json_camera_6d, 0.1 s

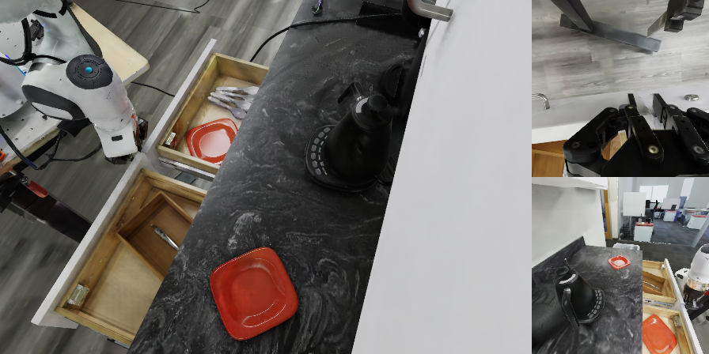R -346 -62 900, -13 35 93, 47 -80 37, 30. Camera 714, -1 -45 -90
{"arm": {"position": [-0.346, -0.062, 0.900], "rotation": [-0.872, -0.485, 0.064, 0.473, -0.801, 0.367], "gripper": 0.030}}

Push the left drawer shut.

{"arm": {"position": [-0.240, -0.031, 0.887], "rotation": [-0.897, -0.339, 0.284, 0.428, -0.827, 0.365], "gripper": 0.030}}
